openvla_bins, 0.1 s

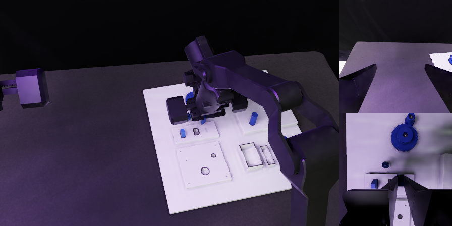R 84 7 865, -6 37 93, 97 -18 13, 9. L -302 -47 620, -9 -21 97, 99 -10 7, 86. Camera 735, -1 -63 -78

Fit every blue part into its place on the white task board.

125 131 126 128 128 128 0 128 128 128 128 128 128 255
